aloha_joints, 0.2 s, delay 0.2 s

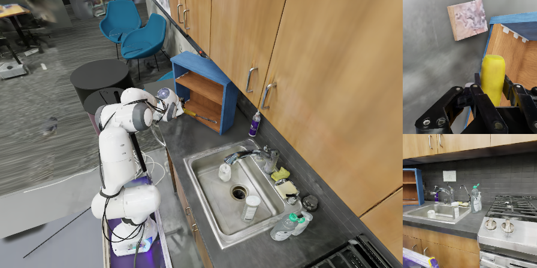R joints 78 29 -20 -112 10 175 97, 635 -413 220, 44 -39 -81, 58 -57 59, 32. Camera -446 -138 1160, 64 -25 -73, -36 -93 0
[1.358, 0.507, -0.357, -1.950, 0.182, 3.051, 1.696, 0.37]

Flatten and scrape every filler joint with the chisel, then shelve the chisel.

[1.291, 0.667, -0.351, -1.732, 0.236, 3.032, 1.698, 0.00]
